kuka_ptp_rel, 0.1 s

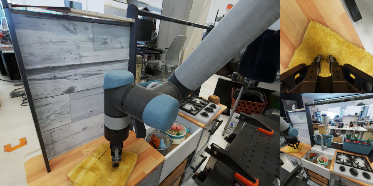R joints -167 -34 93 -149 -90 133, 609 285 32, 1 1 -100, -87 50 0, 16. Camera 327 458 429, 68 -61 -40, -64 -77 9

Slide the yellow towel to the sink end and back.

PTP_REL {A1 -0.45, A2 -0.08, A3 0.23, A4 -0.14, A5 0.00, A6 -0.45}
